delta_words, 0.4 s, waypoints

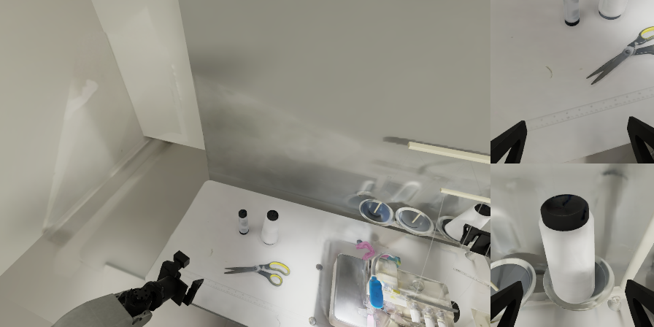R 754 729 398, 39 38 84, 91 0 -42, 89. L -197 803 301, 42 67 61, 82 1 -57, 88. Base. Camera 975, -2 71 71, 100 2 0

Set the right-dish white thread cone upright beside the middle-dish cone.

R right 9 down 30 away 45 tipaway 0 open 1 L right 0 tipaway 0 open 1 B500500500
